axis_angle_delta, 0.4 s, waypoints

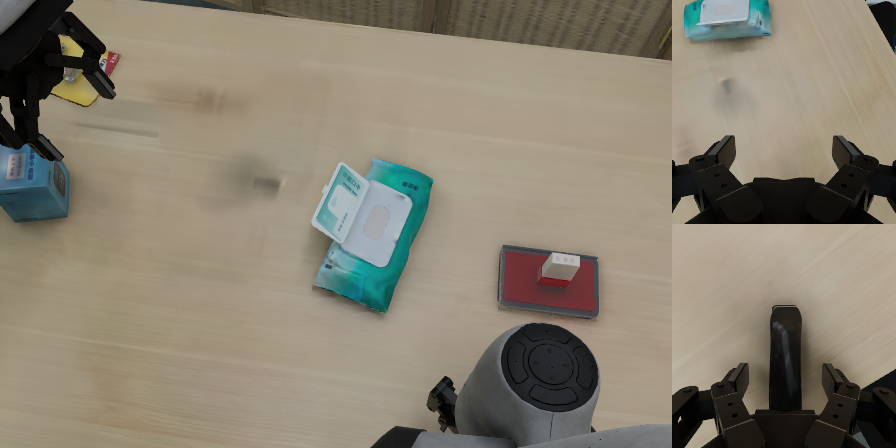R 280 -164 44, 0 0 -100, -57 -82 0, 62. L 517 310 222, -14 -39 -91, -94 34 0, 80. Camera 115 -35 893, 44 7 -90, 16 -99 0

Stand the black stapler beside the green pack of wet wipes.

right position: 0.0 -0.1 0.0; rotation: -0.03 0.51 -0.86 0.1; gripper: 6.2
left rotation: 0.14 0.39 0.91 0.2
